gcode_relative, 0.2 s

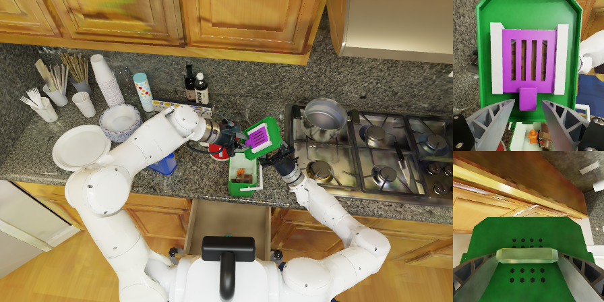R 504 -123 278, 41 66 63, -5 70 -71, 64. L 493 -61 273, 24 -74 -63, -97 -20 -14, 33. Camera -104 6 1113, 55 1 -83, 3 -100 1

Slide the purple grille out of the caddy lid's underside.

T1 G91 G1 X0.0 Y0.0 Z0.0 A0.0 B0.0 C0.0 S22.6
T2 G91 G1 X0.4 Y0.6 Z0.6 A0.1 B-0.1 C0.0 S29.4
